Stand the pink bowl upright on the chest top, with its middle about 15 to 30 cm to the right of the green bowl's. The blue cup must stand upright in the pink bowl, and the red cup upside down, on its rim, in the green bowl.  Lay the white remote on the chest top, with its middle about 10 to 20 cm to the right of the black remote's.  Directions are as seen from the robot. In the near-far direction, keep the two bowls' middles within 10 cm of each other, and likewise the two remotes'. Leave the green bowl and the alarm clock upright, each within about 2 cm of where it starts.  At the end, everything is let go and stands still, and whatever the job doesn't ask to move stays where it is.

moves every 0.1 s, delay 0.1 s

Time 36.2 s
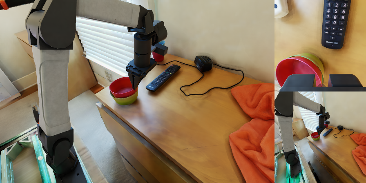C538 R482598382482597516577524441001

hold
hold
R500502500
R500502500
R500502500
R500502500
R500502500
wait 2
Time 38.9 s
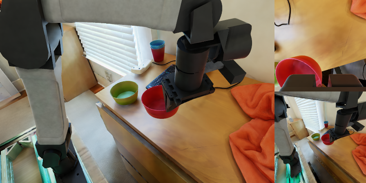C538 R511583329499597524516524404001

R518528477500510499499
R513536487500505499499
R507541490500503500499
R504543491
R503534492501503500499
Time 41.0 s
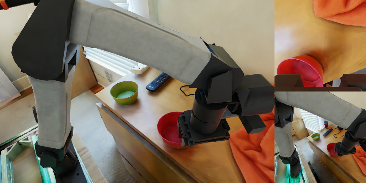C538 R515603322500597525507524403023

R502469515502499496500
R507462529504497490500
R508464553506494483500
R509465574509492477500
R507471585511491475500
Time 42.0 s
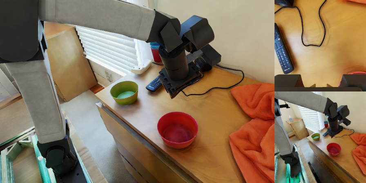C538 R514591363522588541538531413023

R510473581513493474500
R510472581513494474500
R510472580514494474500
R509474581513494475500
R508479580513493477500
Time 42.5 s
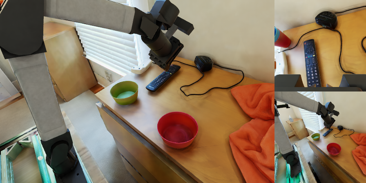C538 R513584399538570560563528428023

R508483581512493478500
R509480582512493478500
R509474584513492476500
R508471579513492477500
R506473571512493479500
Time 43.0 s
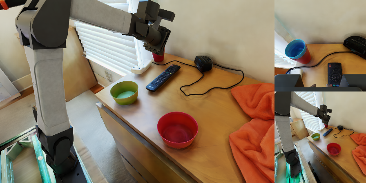C538 R512583430541554573579520441023

R506478552509495484500
R505483536507498488500
R505487520505500492500
R505489512503501495500
R503490509503501496500
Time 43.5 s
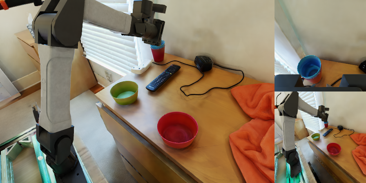C538 R512580442542544579584514447023

R502490508502501497500
R501492507502501498500
R501493507
R500493506
R499496505
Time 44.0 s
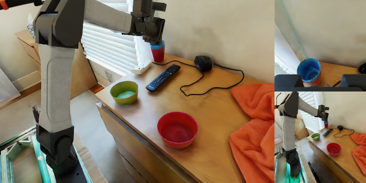C538 R513579443544543579584513447023

R499499502
hold
hold
hold
R503502504
R506503509499500501500
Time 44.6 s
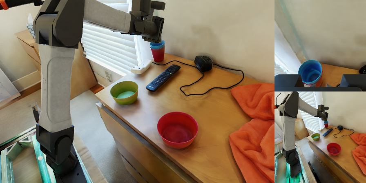C538 R513578444544542579584513447023

R511503518
R513505523
R514505525497500502500
R513507525497499502500
R509512520497499502500
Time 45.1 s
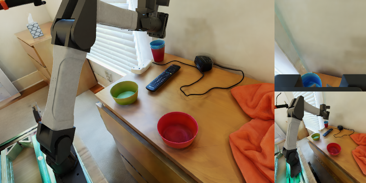C538 R520576454545538581584512447023

R504517514497499502500
R499525505496499503500
R497530501496499503500
R496529499497499502500
R496528499497500502500
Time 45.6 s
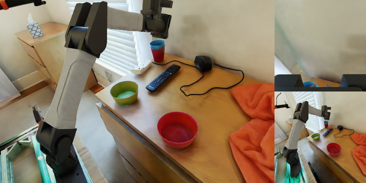C538 R523581460545539580584512447023

R496525498498500502500
R496523497497499502500
R495520497497499502500
R496516497498499502500
R496513497
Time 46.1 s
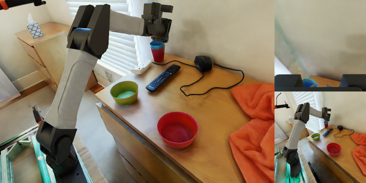C538 R523585460545539580584512447023

R496513496498500502500
R496514496497500502500
R496514496497500502500
R496512497497499502500
R497508498
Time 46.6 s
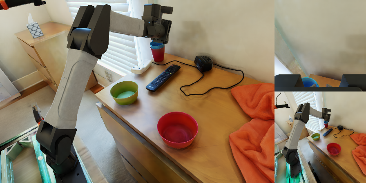C538 R523587460545540580584512447023

R497505498
R498504498
R498503499
hold
hold
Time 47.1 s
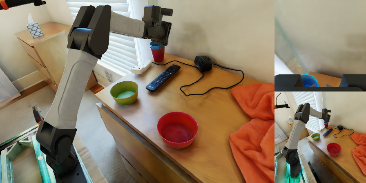C538 R522589459544542579584512447023

hold
hold
R501498500
R501497501
R501497501
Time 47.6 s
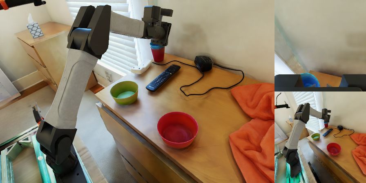C538 R522589459544543579584512447023

R501497501
R501497501
R501497501
R501497501
R501497501
R501497501
R501498501
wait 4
R500500500500501500477
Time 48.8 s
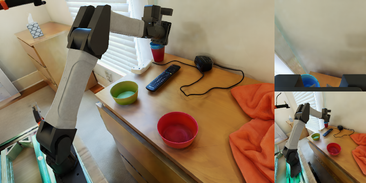C538 R522589459544542579584512447023

R500500499500501500477
R500500500500501500491
hold
R500501499
R500502499
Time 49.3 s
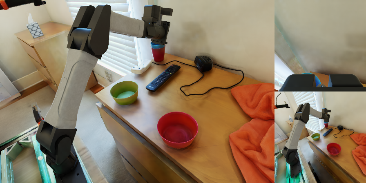C538 R522588459544542579584512447001

R499497498499500501499
R498493498
R498482498
R499471498498500501499
R500460499
R500452500
R498451497501500500499
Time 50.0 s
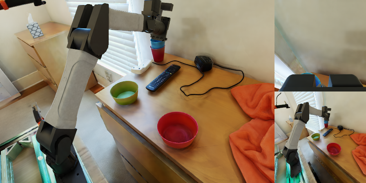C538 R522583460543544579584512447001

R495453492501500500499
R491455486
R488449481
R490444483504501498499
R492445485505501497499
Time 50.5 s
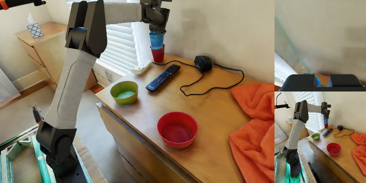C538 R521574458542547578584512447001

R494458489505500497499
R495474491503500499499
R496486492
R496488493
R497486494
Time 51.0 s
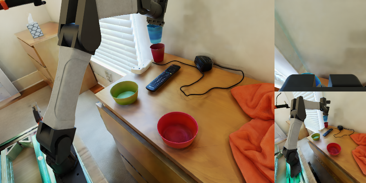C538 R520565456544543579584512447001

R497485494
R498484494
R498483496
R500485498
R500492500
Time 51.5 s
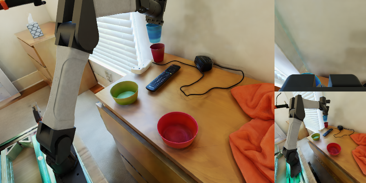C538 R519563455544543579584512447001

hold
R500505501
R500506501
R500506502
R500506501
R501505501
R501505501
R500504501
R500504501
R501504501
R501504501
R501503501
R501503501
R501503501
R501503501
R501503501
R500504501
R507502494500502500499
R514501487500504499499
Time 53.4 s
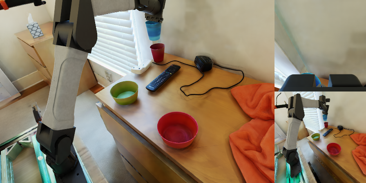C538 R519561455544541580584513447001

R525500473500507499499
R536494460501510499499
R537484445502513498499
R532470437505515495499
R516459432507515493499
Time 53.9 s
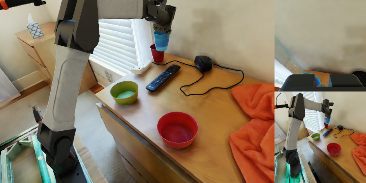C538 R528572443549548573578513439001

R504457431508515492499
R498462429507515492499
R496469428506516493499
R498476425505517494499
R499481422505517494499
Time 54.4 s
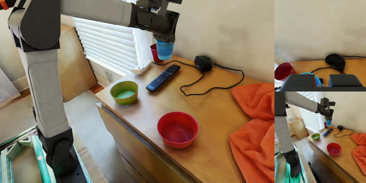C538 R526570414561547564567512427001

R498484422504517494499
R497485423504516494499
R496484424503516495499
R496485425503515495499
R495487425502515495499
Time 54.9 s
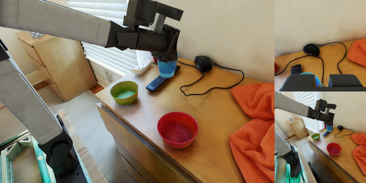C538 R523572382573546550551512415001

R493492425502514495499
R491495425501513496499
R490496427500512497499
R490495428500511496499
R489496429499510496499
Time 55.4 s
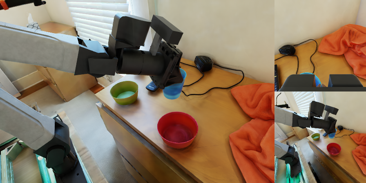C538 R521572347585542531528514405001

R490505440498508496499
R492511453498506496499
R495521475498502496499
R499524488498499495499
R502526495498498494499
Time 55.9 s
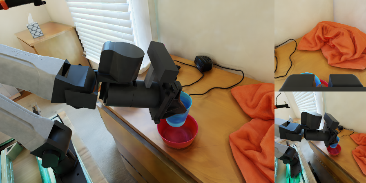C538 R518580328588542521516514402001

R504530496498499495499
R503522496498499495499
R504512496498499495499
R505500497498499495499
R501503498498499498499
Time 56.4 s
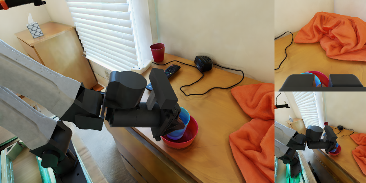C538 R518592327588542522517514403002

R499503497
R497503497
R497503497
R497503497
R497503497497500501521
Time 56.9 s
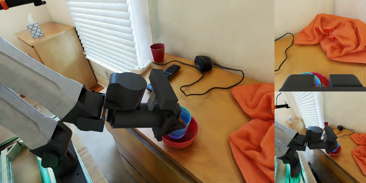C538 R518592328589540522518514403002

R497503497497500501521
R497503496498500501518
R498501497
R499500498
hold
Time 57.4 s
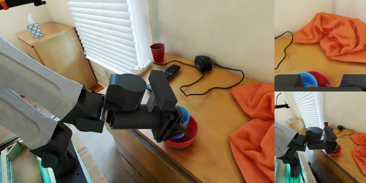C538 R518593327589541522518512402023

hold
hold
R500498500
R501497500
R501497500
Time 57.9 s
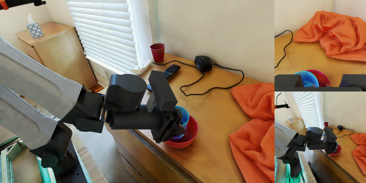C538 R517593327588542522518512402023

R501498500
R501498500
hold
R499492499500501501500
R497485499500501503500
R499473510500499500500
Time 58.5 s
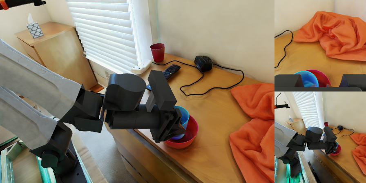C538 R517593327588543522518513402023

R503463522500497497500
R501471546501492495508
R498482565501488495508
R494494574502486496511
R496496575502486495505
